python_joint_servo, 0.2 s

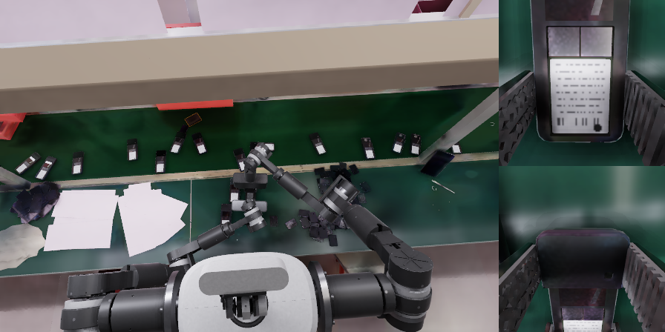R joints -48 97 42 -68 27 101 54, 472 -36 28, 1 0 -100, -11 -99 0, 48. L joints -97 -113 160 -86 17 103 -60, 393 -28 17, 28 -3 -96, -12 -99 0, 49. Camera 14 -15 1316, 41 -2 -91, -7 -100 -1
right.servo_j([-0.831, 1.689, 0.731, -1.180, 0.467, 1.763, 0.948])
right.gripper.move(0.048)
left.servo_j([-1.685, -1.979, 2.790, -1.505, 0.291, 1.796, -1.044])
left.gripper.move(0.049)

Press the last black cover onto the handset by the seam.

right.servo_j([-0.834, 1.689, 0.730, -1.172, 0.465, 1.754, 0.943])
right.gripper.move(0.004)
left.gripper.move(0.007)
